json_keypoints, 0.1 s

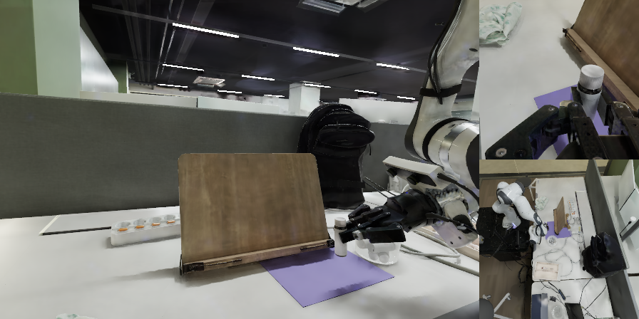R 386 -90 113, 35 85 -39, 93 -38 2, 23. Camera 40 293 311, 92 -38 -11, -38 -92 4
{"arm": {"points": [343.1, -191.4, 160.2, 365.9, -81.6, 112.4, 405.4, -97.7, 113.3]}}

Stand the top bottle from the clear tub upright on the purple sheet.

{"arm": {"points": [353.8, -189.5, 95.2, 389.5, -78.9, 63.4, 407.9, -86.7, 63.3]}}
